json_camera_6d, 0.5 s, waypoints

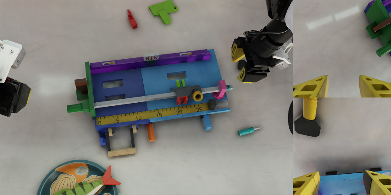R 232 -75 914, -37 47 80, 16 88 -44, 50. L -272 -15 743, 15 -5 99, 94 32 -13, 35. Camera 859, 4 -41 -91
{"right": {"position": [0.232, -0.075, 0.914], "rotation": [0.914, 0.034, 0.405, 0.164, 0.881, -0.444], "gripper": 0.050}, "left": {"position": [-0.272, -0.015, 0.743], "rotation": [0.311, -0.946, -0.097, 0.938, 0.321, -0.127], "gripper": 0.035}}

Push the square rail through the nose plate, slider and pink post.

{"right": {"position": [0.218, -0.073, 0.938], "rotation": [0.886, 0.045, 0.461, 0.163, 0.901, -0.402], "gripper": 0.050}, "left": {"position": [-0.277, -0.018, 0.739], "rotation": [0.294, -0.949, -0.117, 0.947, 0.306, -0.099], "gripper": 0.036}}
